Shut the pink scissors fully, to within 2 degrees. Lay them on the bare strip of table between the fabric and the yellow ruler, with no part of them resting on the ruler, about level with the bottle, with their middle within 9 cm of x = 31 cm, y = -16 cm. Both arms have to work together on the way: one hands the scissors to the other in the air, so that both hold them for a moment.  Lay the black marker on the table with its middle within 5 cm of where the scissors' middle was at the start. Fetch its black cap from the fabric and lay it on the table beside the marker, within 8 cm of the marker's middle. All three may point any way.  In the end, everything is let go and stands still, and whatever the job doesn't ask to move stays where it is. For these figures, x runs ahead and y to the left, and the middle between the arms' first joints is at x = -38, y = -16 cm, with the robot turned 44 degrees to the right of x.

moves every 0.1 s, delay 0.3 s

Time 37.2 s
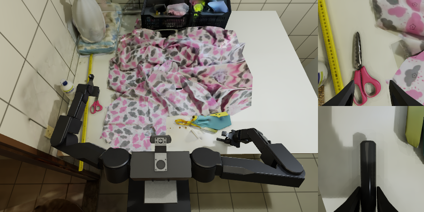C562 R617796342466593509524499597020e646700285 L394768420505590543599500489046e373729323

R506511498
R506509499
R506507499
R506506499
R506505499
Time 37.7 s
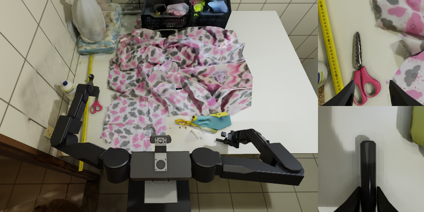C562 R617798342466593509524499597020e647700287 L394768420505590543599500489046e373729323

R506505499
R504503500
R502502500
hold
hold
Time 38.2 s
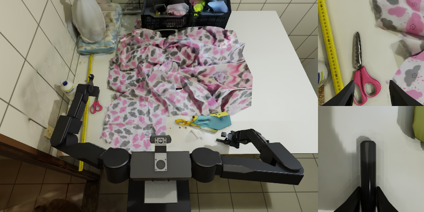C562 R618800342467594509524500597020e647701288 L394768420505590543599500489046e373729323

hold
hold
R500500500500500500527
R500500500500500500527
R501500500500500500523
R500500500500500500505
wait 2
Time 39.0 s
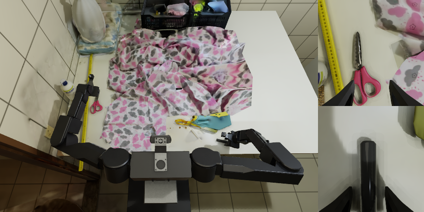C562 R618800342467594508524500597046e647701288 L394768420505590543599500489046e373729323

hold
R499494500
R499488500
R497469505501500501540
R495453510502500500540
R497444516504501499526
R492444514504500500506
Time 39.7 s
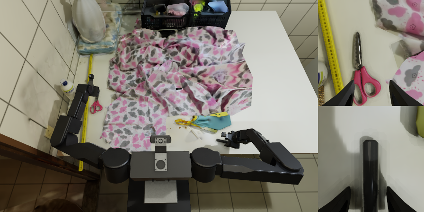C562 R618797341466594504523504597060e646700287 L394768420505590543599500489046e373729323

R495466509504499500500
R498485503504499500500
R500497497
R500497497
R500497497
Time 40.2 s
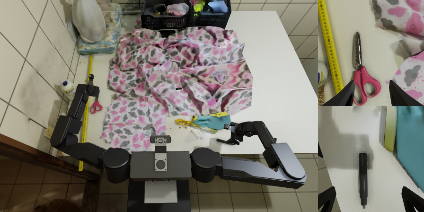C562 R616779347467594508525500597085e646698281 L394768420505590543599500489046e373729323

R500497497
R499498497
R499499498
hold
hold
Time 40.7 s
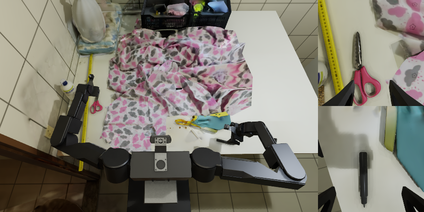C562 R616778346467594508524500597085e646698281 L394768420505590543599500489046e373729323

hold
R499500503e500501502
R496502511501502502500e502504506
R490503523503504504500e503508513
R483505536505506507500e505513522
R478507546506507508500e505518531
R478508554505510509500e505520537
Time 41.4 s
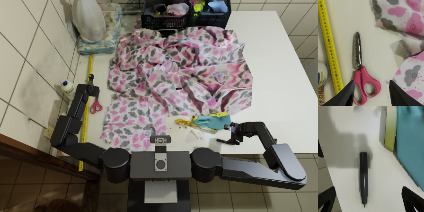C562 R615778348467594510526499597085e646698282 L394768420505590543599500489046e373729323

R476507561505512510500e503521543
R474508567504513510500e500522549
R471507569503514510500e497522553
R469507572502516510500e493520557
R467507571500517509500e488518560
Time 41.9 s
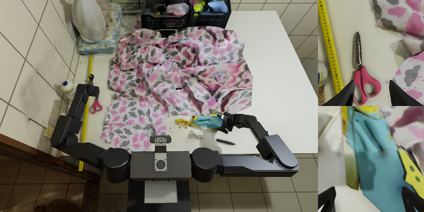C562 R602780375455585528545494589085e646707299 L394768420505590543599500489046e373729323

R465508570498517507500e483515563
R463508569496517506500e477512565
R461509564495516505500e472509565
R462509560494517503500e467504563
R462509554492517501500e462500560
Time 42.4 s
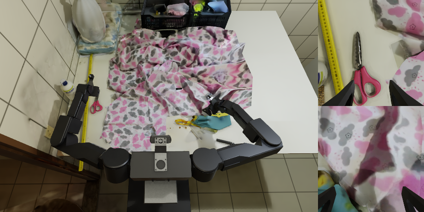C562 R584783409455578543571503570085e640714326 L394768420505590543599500489046e373729323

R461507549491516499500e458497558
R461506542491516498500e455494553
R463504536492515496500e453490548
R466502529492514495500e452488542
R468500524492514494500e452487537
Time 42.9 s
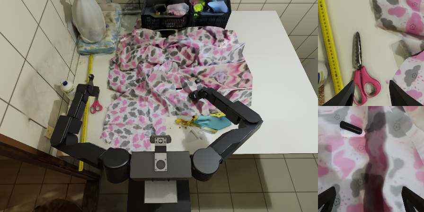C562 R565786433467584544589512543085e622714353 L394768420505590543599500489046e373729323

R471498519493513494500e453487531
R473497514494511494500e456487526
R477496511495510494500e460488521
R480495509496509495500e465489516
R484495507497507496500e470491513
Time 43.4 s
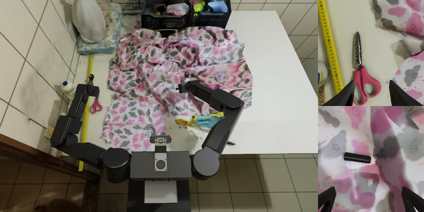C562 R550787442486592538598507519085e601709369 L394768420505590543599500489046e373729323

R488496505498506497500e477493509
R493498504499504498500e485496506
R495500503e491499503
R497500502
R498500503
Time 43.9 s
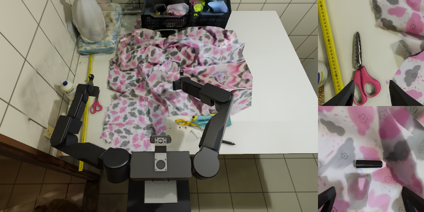C562 R544785443497594535600500508085e589705375 L394768420505590543599500489046e373729323

R497500502
R498500502
R497500500
hold
hold
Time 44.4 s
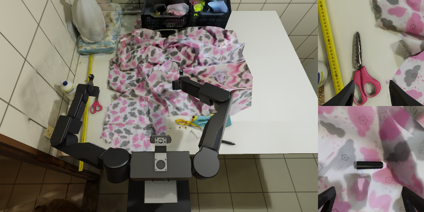C562 R544785444497594534600500507085e588704375 L394768420505590543599500489046e373729323

hold
R501512506
R501522510
R503527510
R504530505
R505517504
R504511505
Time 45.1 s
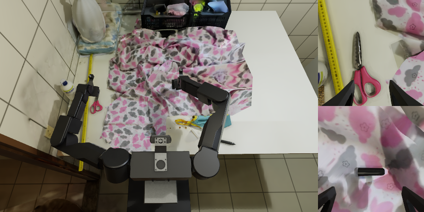C562 R543789447496594534600501507085e585706376 L394768420505590543599500489046e373729323

R502511505e499514501
R501514504e498516501
R498516500
R498511501
R498507503
